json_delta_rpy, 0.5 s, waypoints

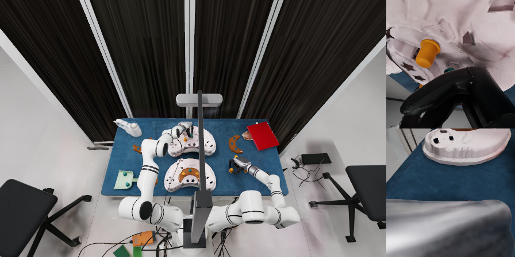R 357 -255 25, -26 65 -71, 93 37 0, 31, tips -14 94 118, -29 121 142, -35 81 101, -52 80 94, -58 82 63. L 562 17 119, -26 -52 -82, 97 -19 -19, 17, tips 8 94 118, 24 110 143, 29 81 93, 42 77 76, 60 72 74. Camera -174 23 1278, 56 -1 -83, 1 -100 2

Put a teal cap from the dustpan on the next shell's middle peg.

{"right": {"position": {"x": 0.1, "y": 2.0, "z": -5.5}, "rotation": {"roll": 0.2, "pitch": 0.0, "yaw": 0.0}, "grip": 0.02, "thumb": {"thumb_x": 1.7, "thumb_y": 2.0, "thumb_z": -5.1}, "index": {"index_x": 0.8, "index_y": -7.3, "index_z": -2.4}}, "left": {"position": {"x": 0.4, "y": 0.1, "z": -0.6}, "rotation": {"roll": 0.1, "pitch": -0.1, "yaw": 0.1}, "grip": 0.31, "thumb": {"thumb_x": 0.3, "thumb_y": -0.7, "thumb_z": 1.4}, "index": {"index_x": 0.1, "index_y": 2.4, "index_z": 1.0}}}
